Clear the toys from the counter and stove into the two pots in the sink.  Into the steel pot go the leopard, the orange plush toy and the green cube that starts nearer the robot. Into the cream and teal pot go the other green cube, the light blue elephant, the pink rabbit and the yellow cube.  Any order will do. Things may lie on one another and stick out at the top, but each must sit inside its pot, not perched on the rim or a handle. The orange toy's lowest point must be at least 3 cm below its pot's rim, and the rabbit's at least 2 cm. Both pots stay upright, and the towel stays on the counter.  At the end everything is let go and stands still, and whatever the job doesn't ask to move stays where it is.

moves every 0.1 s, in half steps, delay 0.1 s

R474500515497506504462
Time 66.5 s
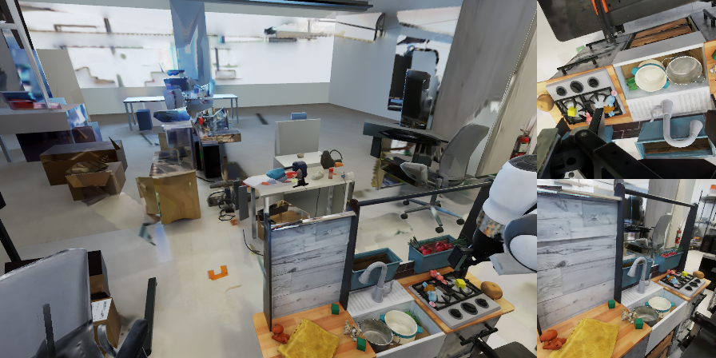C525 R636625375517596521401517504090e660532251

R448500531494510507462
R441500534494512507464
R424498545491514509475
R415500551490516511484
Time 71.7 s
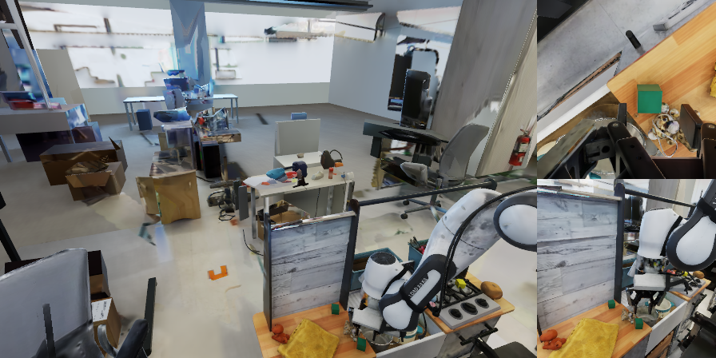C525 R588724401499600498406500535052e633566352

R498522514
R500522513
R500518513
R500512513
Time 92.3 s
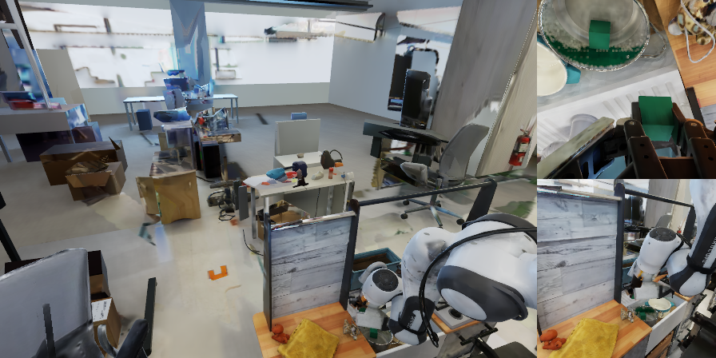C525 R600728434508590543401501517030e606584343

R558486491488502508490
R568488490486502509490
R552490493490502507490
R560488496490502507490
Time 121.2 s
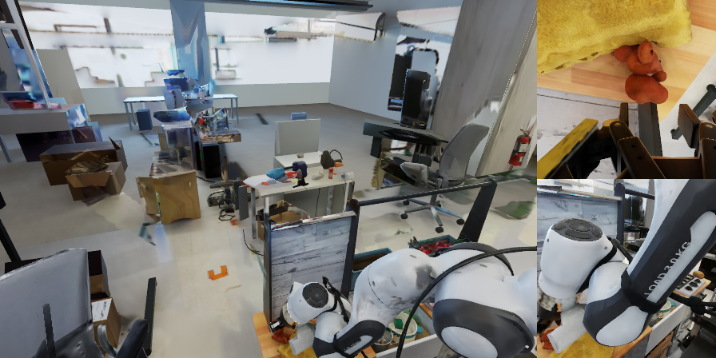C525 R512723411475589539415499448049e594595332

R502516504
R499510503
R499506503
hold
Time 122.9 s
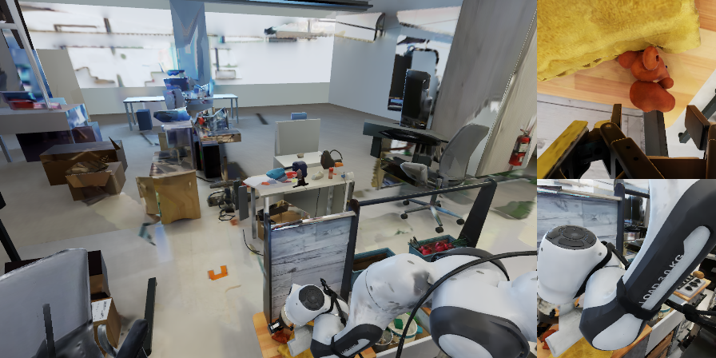C525 R512728412478589539413501450071e593599332

R486538518
R484536518
R483532517
R484528514
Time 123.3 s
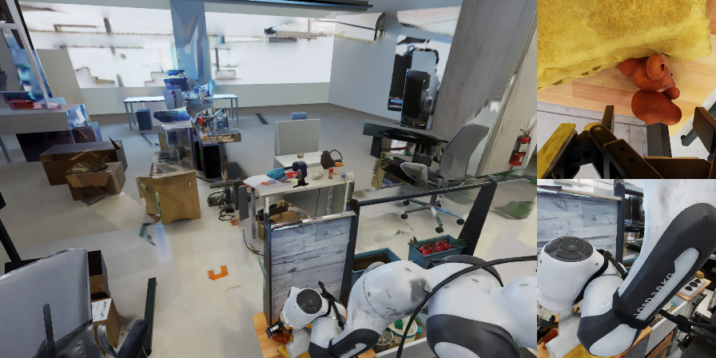C525 R512732413479589540413502451074e593604333

R484526512
R485524511
R485524511
R487520510
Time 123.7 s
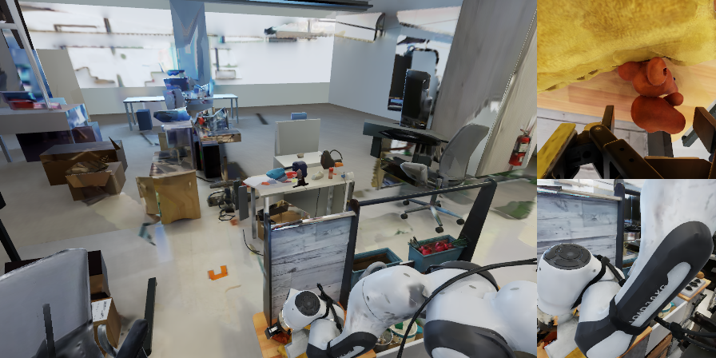C525 R511735415479589540413502451074e594608334

R488514508
R489510505
R491506504
R493506503
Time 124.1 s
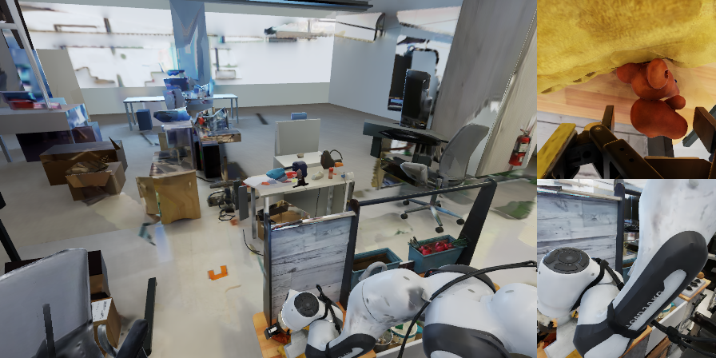C525 R510736415479589540413501451074e594610334

R493506503
R495506503
R496504502
hold
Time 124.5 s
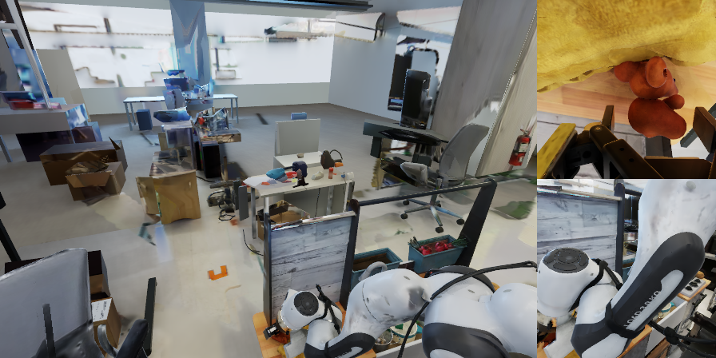C525 R510737416478589539414501450074e595611335

hold
hold
hold
hold
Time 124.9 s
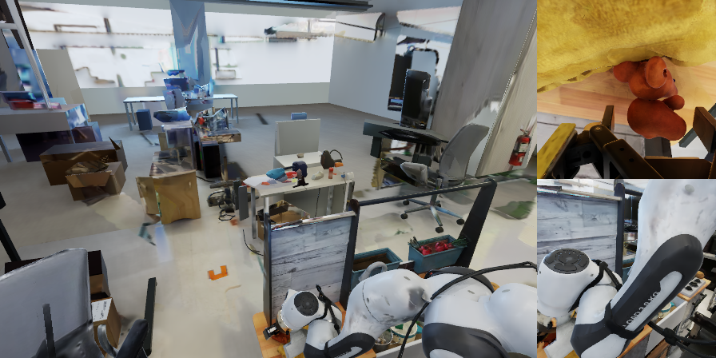C525 R509737416477589539414500449074e595612335

hold
R502498499500500500460
R502498499500500500460
R502498499500500500460
R502498499500500500460
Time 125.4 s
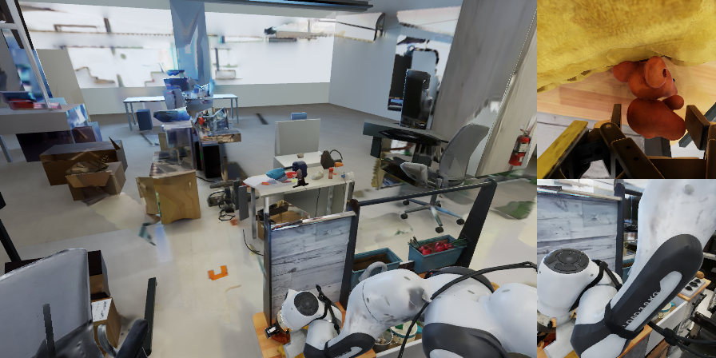C525 R509737416477589539414500449051e595612335

R502498499500500500460
R502498499500500500460
R502498499500500500464
R502500499500500500464
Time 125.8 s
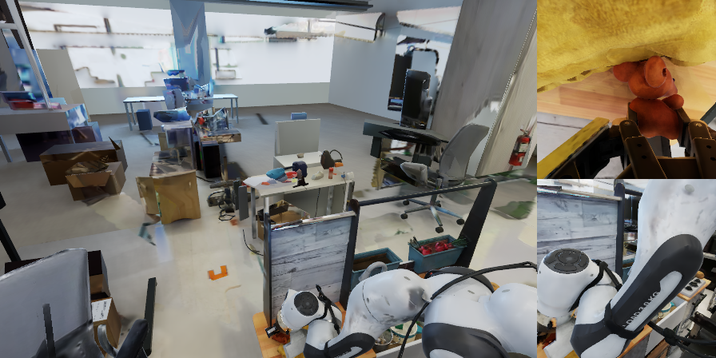C525 R509737416477589539414500449036e595612335

R502500499500500500464
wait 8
R509468487
R519438474
R546420470495508503490
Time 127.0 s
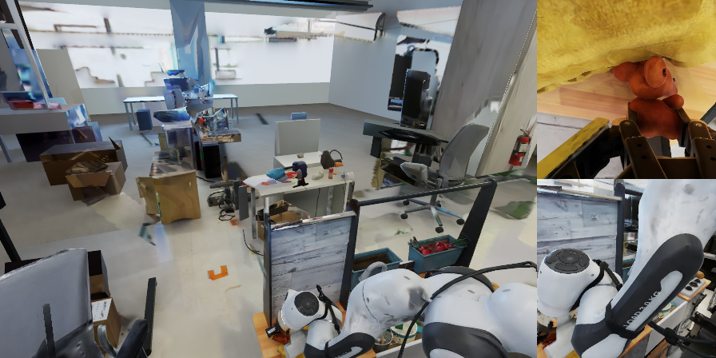C525 R510736415477589539414500449036e595608335

R572410471489518501490
R596424479485526500490
R611440488481530502490
R603456489481528502490
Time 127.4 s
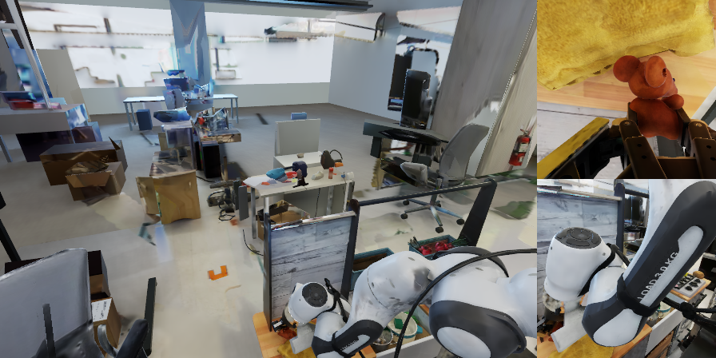C525 R519726414480591537410497457036e596595335

R601470495482526504490
R597478495483524506490
R594482498483524506490
R571484496486520507490
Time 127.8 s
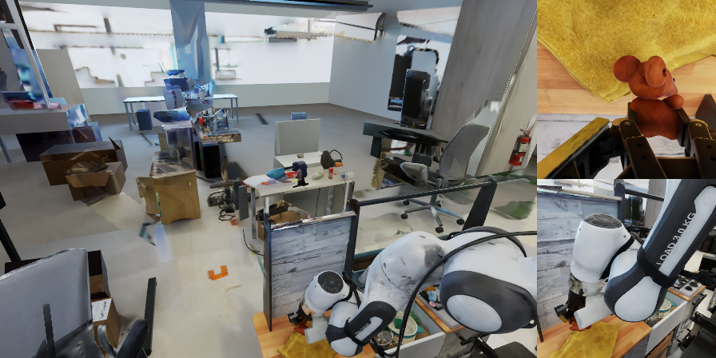C525 R535724415484593532405494468036e601586339

R571484500486520507490
R572484502484522508490
R575484505484524508490
R582484510483526506490
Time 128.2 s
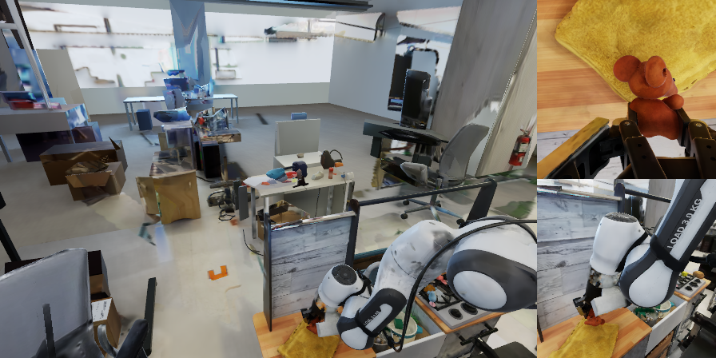C525 R546724416485595527403490480036e608581343

R587484512483526506490
R583484512483524506490
R587484510480524505490
R587484512479524503490
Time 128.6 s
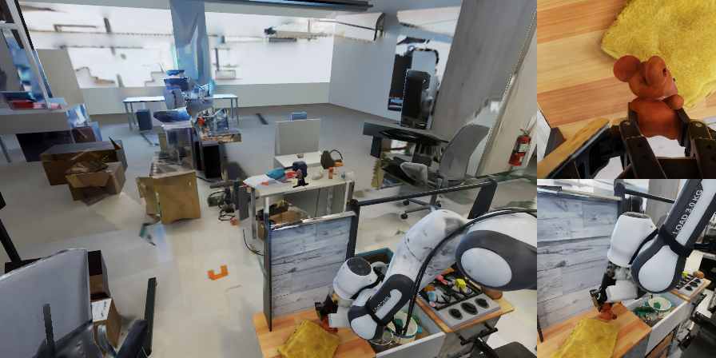C525 R560724419485597522401486493036e616578349

R585484511481524502490
R586484513482524504490
R585486511480524505490
R582486510482524504490
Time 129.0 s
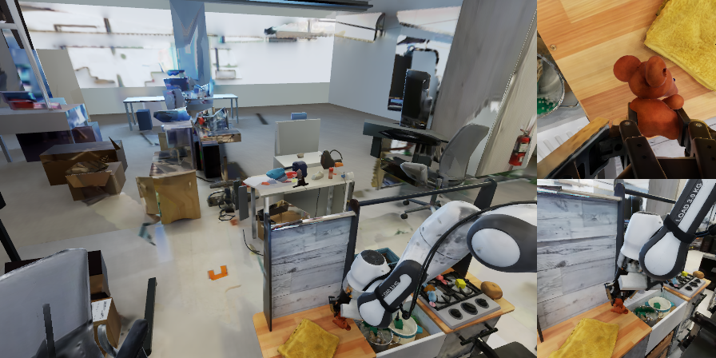C525 R574724422486598515401485507036e626575353

R584486514482524504490
R586488515482524504490
R586490515482524504490
R587496517480526505490
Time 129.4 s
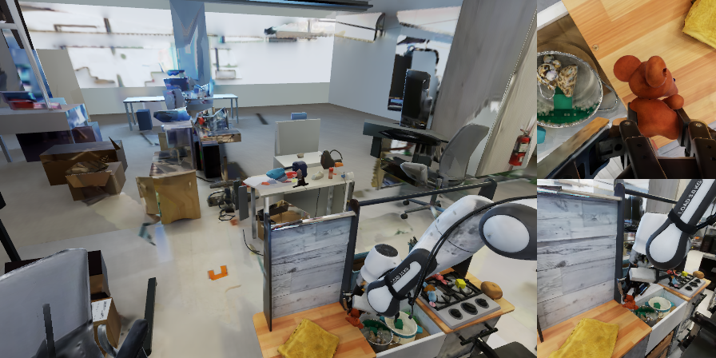C525 R587724424486599509403484521036e636574357

R588504518478530504490
R569504516482524504490
R561520518482526504490
R551532520483526506490
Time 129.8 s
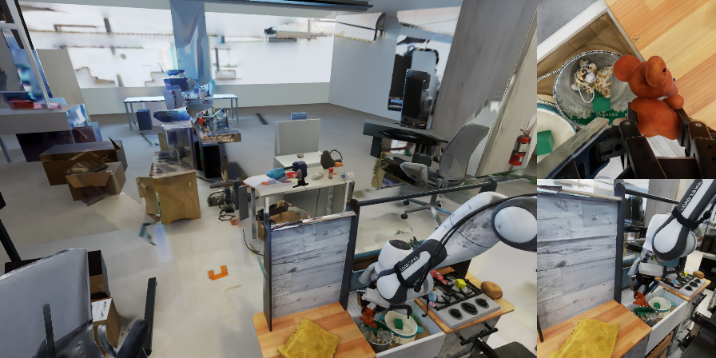C525 R601726425485599501407486535036e644574359

R534534521485522505490
R518546525491514504490
R505552524495508504490
R498554523497504504490
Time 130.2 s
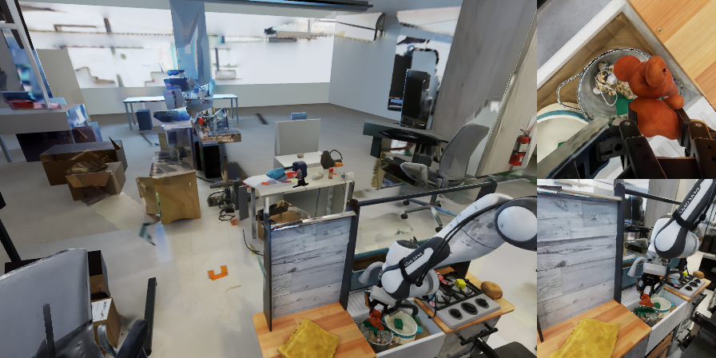C525 R607730425484599497411487543036e648577361

R495552522
R497544526
R497536528
R498532529
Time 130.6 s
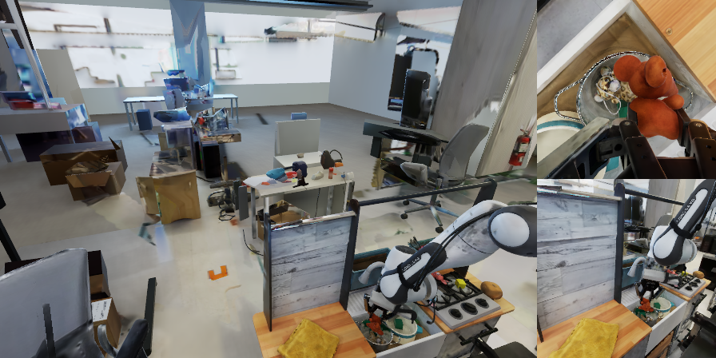C525 R607736424484599495411488543036e648582363

R500528529
R502528528
R502528528
R502524528
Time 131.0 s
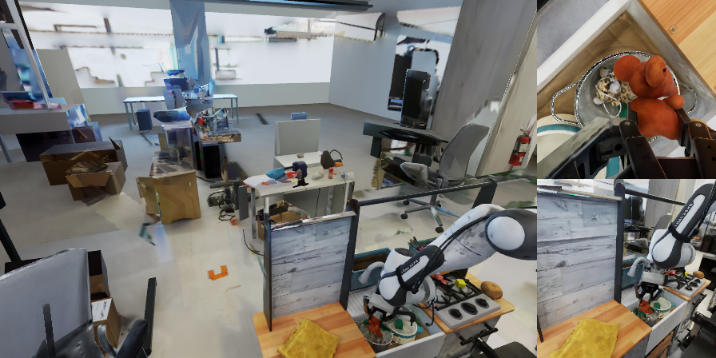C525 R607739425484599495411488544036e648585364

R502518528
R502514528
R501510526
R501508526
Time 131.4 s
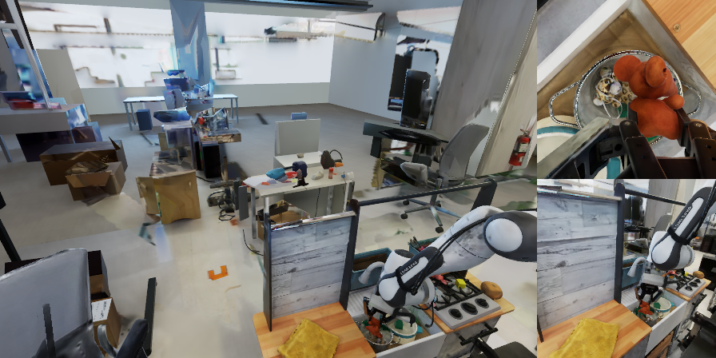C525 R607740425484599495411487544036e649587364

R501508526
R499508522
R500508515
R499506507
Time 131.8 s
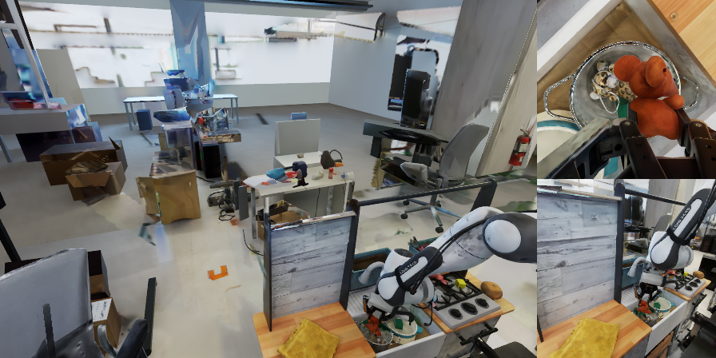C525 R608741428483599496411486544036e649588364

R499502503
hold
hold
R498496496
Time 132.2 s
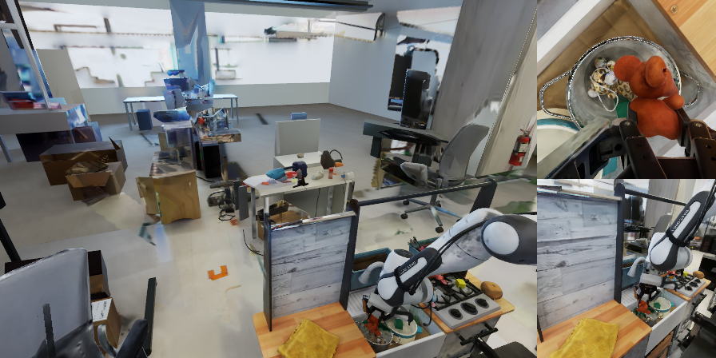C525 R607742429483598497412486544036e649589365

R498496496
R498496496
R498498496
R501498497
hold
R501498497
R499508498501492502490
R496520500501486506490
R494534501502478510490
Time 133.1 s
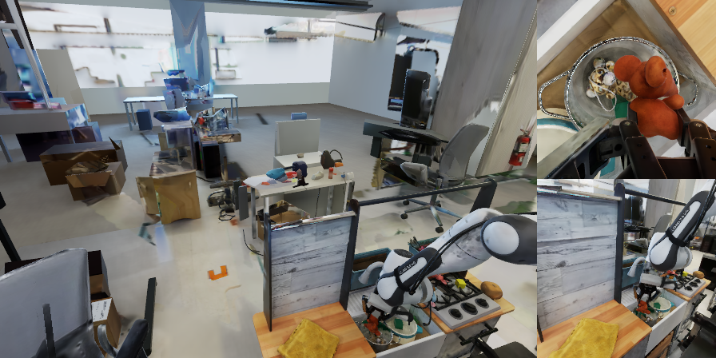C525 R607742428482598496410485542036e650590365

R493542503503476512490
R493546510503478512490
R494538511504486509490
R493534514503488507490
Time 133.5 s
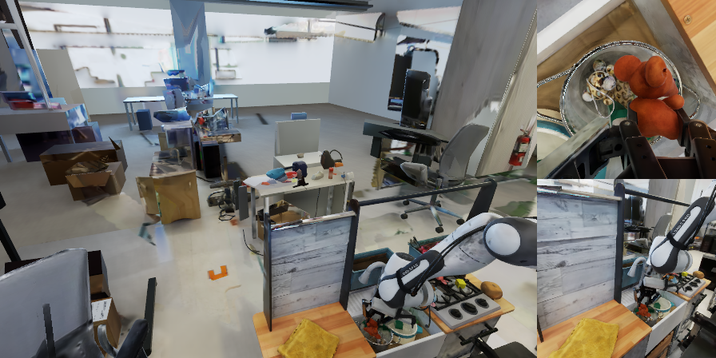C525 R606746427478597495407481532036e653594366

R491530513503488507490
R489528514503488507490
R491528513503488507490
R494530511503488507490
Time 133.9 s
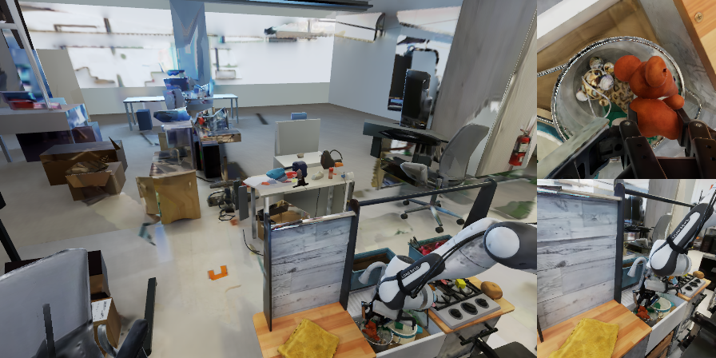C525 R605749428475597495406477526036e655598367

R495528509503488505490
R497522508502492504490
R497518508
R497512508
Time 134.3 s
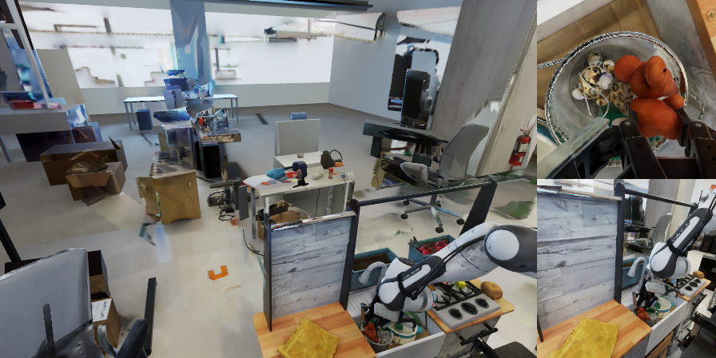C525 R605752428473596495406475521036e657601367

R496510506
R498508505
R500508504
R499508503
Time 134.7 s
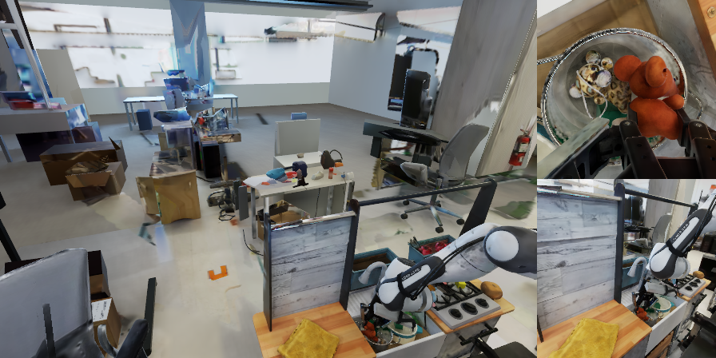C525 R604752429473596495406474521036e657602367

R500508500
R500504500
hold
hold
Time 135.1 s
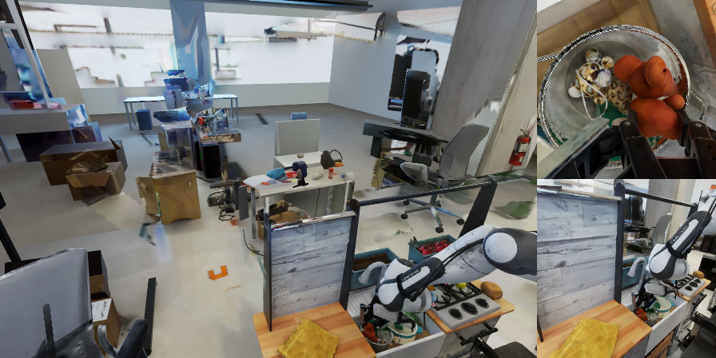C525 R604753429473596495406474521036e657603367

hold
hold
hold
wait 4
R501498497500500500514
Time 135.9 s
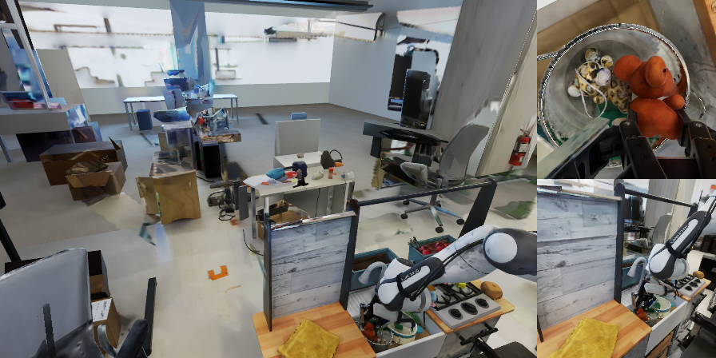C525 R604753430473596495406474521036e657603367

R501498497500500500514
R501498497500500500514
R501498497500500500508
hold
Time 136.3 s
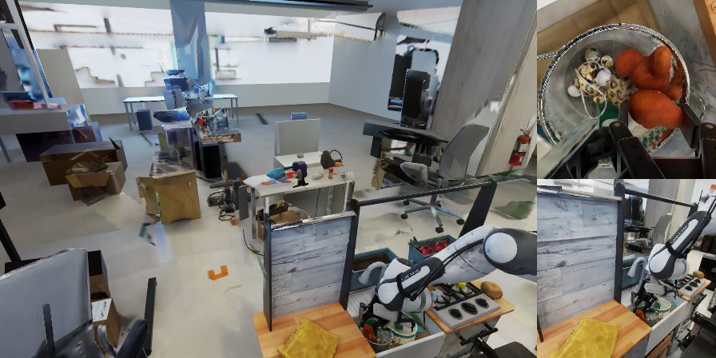C525 R604753430473596495406474521050e657603367

hold
hold
hold
hold
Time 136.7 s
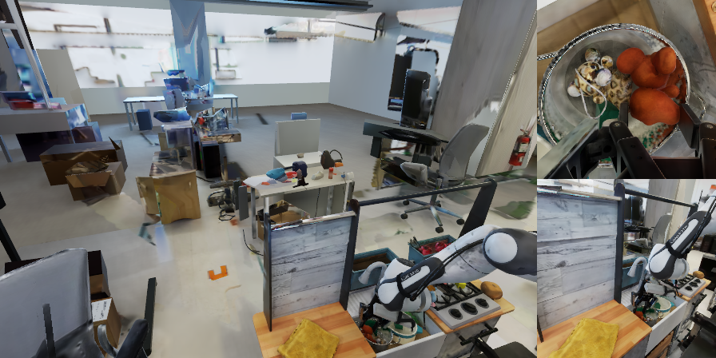C525 R604753429473596495406474521050e657603367

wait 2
R500464500
R500430500
R505384502
R513352500
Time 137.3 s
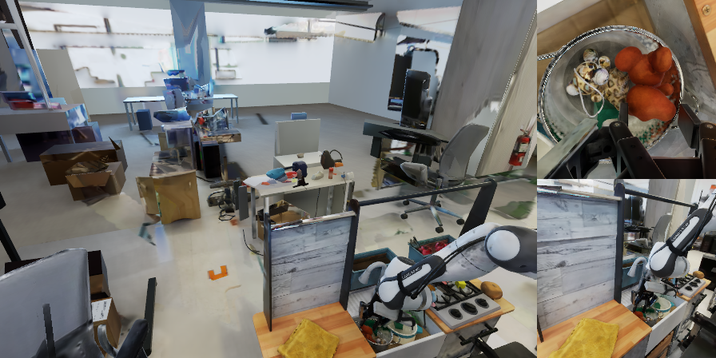C525 R604747430472596495406473520050e658597366

R541342503500502496500
R569346505499502494500
R589382507503504492500
R598416507505504491500
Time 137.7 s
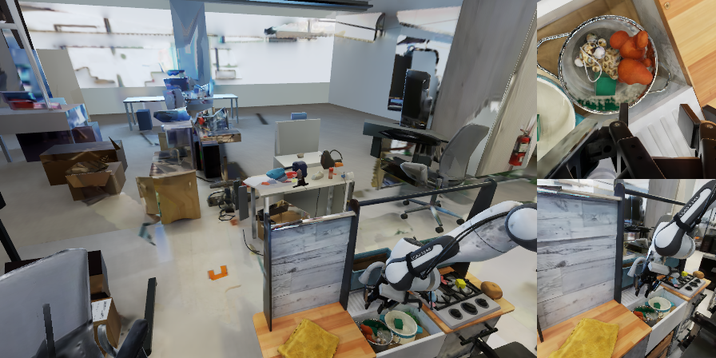C525 R611726434474596498405475520050e662582363

R596446506507504490500
R570470503505500491500
R569484512507498490500
R574490521509498491500
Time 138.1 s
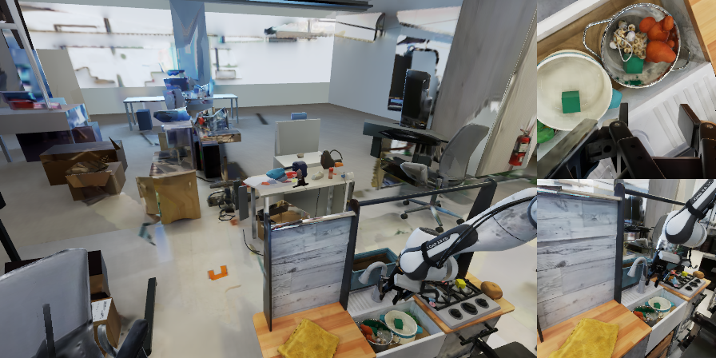C525 R623719435477597500405478522050e667574360

R587492530511500490500
R573492528512500492500
R578494530512500492500
R579494532512498492500
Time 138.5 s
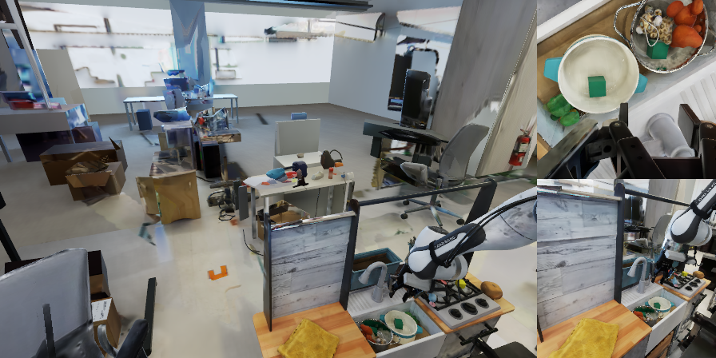C525 R634719438481598503405480522050e670573359

R588494536513498490500
R571494533512498492500
R574494536512498492500
R576494540514498491500
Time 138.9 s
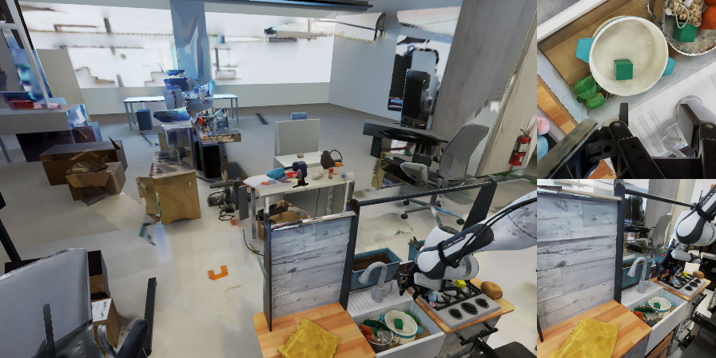C525 R646719441484598507404483522050e673572359

R587496543513498490500
R572496541512498492500
R575496542512498492500
R577496548514498491500
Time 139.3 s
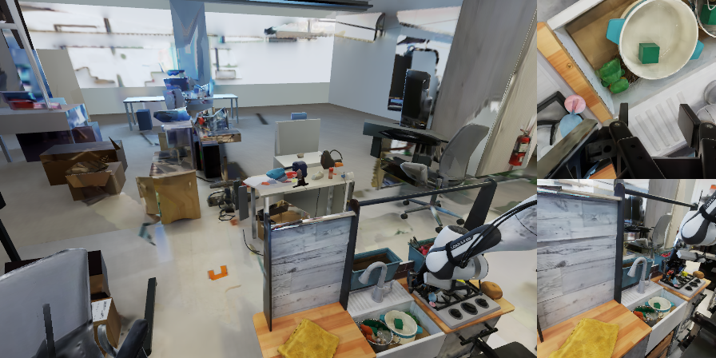C525 R657719444487599511404485522050e676572358

R588498552513500490500
R570500547512498492500
R573502548512498492500
R577506550514498491500
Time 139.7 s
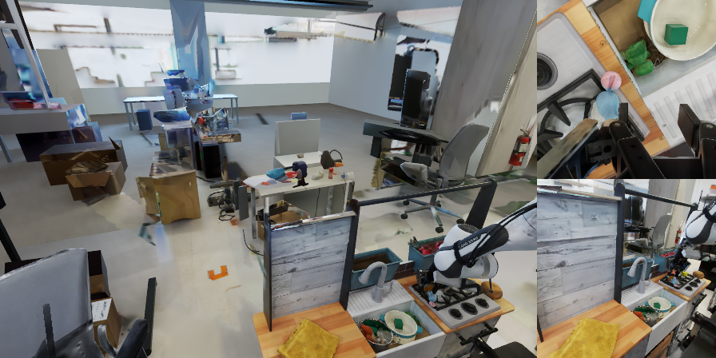C525 R669717447491599514403488523050e679573357

R587508554515498491500
R572512550512498492500
R575514551512498492500
R578514554514498491500
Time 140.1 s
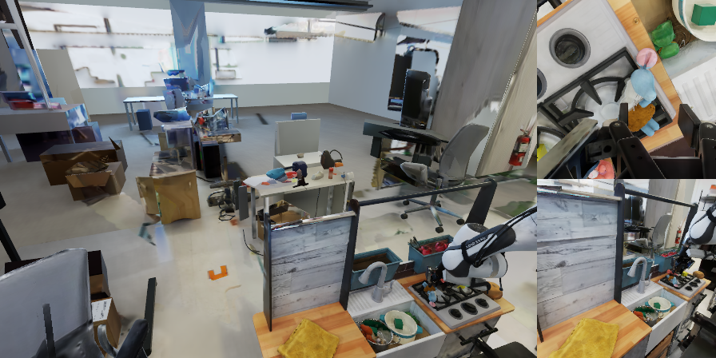C525 R680717451495598518403491524050e682574357

R587512559515498491500
R571512553514498491500
R574514554512498492500
R579514556512498492500
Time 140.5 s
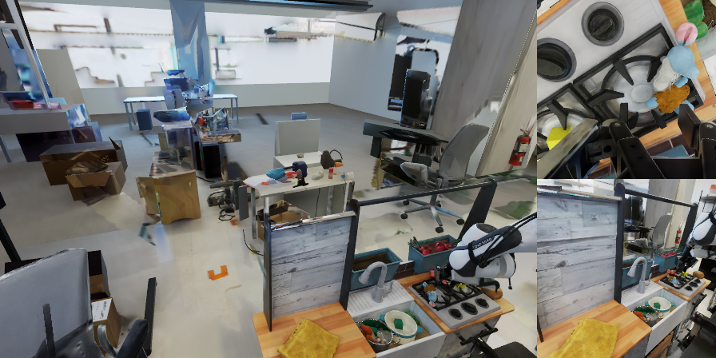C525 R692717454498598522403493524050e685576357

R588512560512496492500
R574512554512496492500
R577516552512496492500
R578516554510498493500
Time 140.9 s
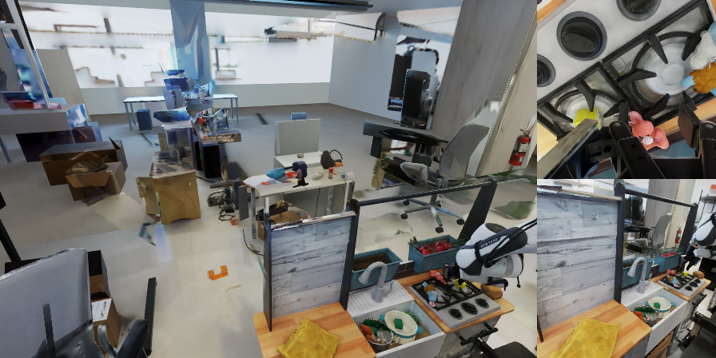C525 R703717458501597525403495525050e689580357

R579516556512498492500
R574516554509498491500
R565520549509496491500
R552522546509496491500
